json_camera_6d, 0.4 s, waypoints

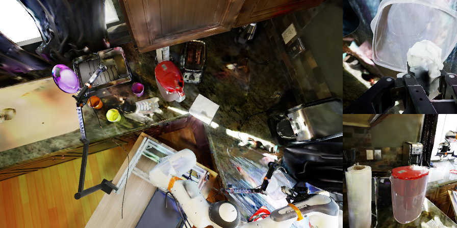R 629 420 1125, -27 -10 96, -74 66 -14, 29. Camera 1354, 1 -20 -98
{"arm": {"position": [0.629, 0.420, 1.125], "rotation": [0.614, 0.748, 0.250, -0.742, 0.656, -0.139], "gripper": 0.029}}

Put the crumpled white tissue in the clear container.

{"arm": {"position": [0.639, 0.431, 1.116], "rotation": [0.606, 0.770, 0.199, -0.758, 0.635, -0.147], "gripper": 0.000}}
